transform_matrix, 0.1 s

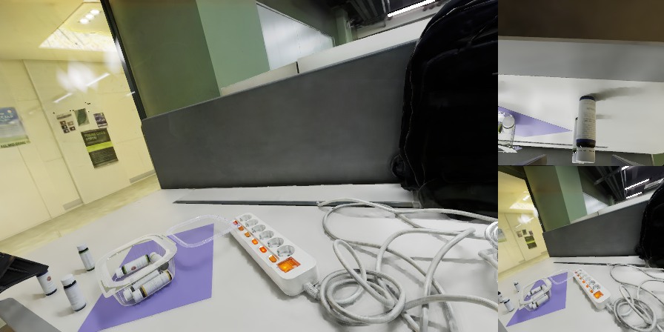R 288 433 84, 60 -4 -80, -1 100 -6, 74. Camera 148 -328 329, 81 54 -23, 50 -84 -22
matrix: -0.801 -0.005 0.599 0.288 -0.039 0.998 -0.044 0.433 -0.598 -0.058 -0.800 0.084; gripper: 0.074

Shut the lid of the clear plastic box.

matrix: -0.792 0.037 0.609 0.283 0.063 0.998 0.021 0.439 -0.607 0.055 -0.793 0.152
